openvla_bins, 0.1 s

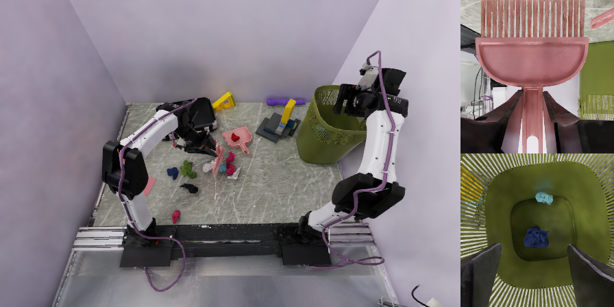R 435 -170 743, 10 -35 93, 99 12 -6, 73. L -63 -4 795, 54 57 63, 30 -82 48, 22. Camera 858, 2 -52 -86

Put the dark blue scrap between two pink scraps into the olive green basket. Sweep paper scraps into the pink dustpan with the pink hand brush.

128 128 128 128 128 128 210 120 127 128 128 127 125 0
